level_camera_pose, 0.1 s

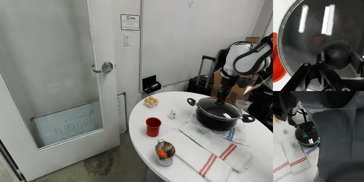R 533 430 706, 0 100 -2, -82 -1 -57, 46. Camera 595, 1 46 89, 100 -2 0
R633607426500600498418499443046

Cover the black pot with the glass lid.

R633610427500600499418500443006
